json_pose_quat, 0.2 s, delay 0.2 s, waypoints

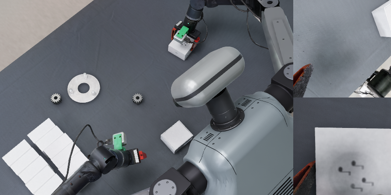R 487 -317 41, -6 33 -94, 98 22 1, 88. L 217 204 131, -1 -42 -91, -51 -78 37, 91. Camera -81 399 1390, 32 -28 -90, -66 -75 0
{"right": {"position": [0.487, -0.317, 0.041], "rotation": [0.132, -0.615, -0.770, -0.113], "gripper": 0.088}, "left": {"position": [0.217, 0.204, 0.131], "rotation": [0.210, 0.941, -0.260, 0.051], "gripper": 0.091}}

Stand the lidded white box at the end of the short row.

{"right": {"position": [0.485, -0.317, 0.053], "rotation": [0.134, -0.613, -0.771, -0.110], "gripper": 0.046}, "left": {"rotation": [0.211, 0.941, -0.259, 0.052], "gripper": 0.092}}
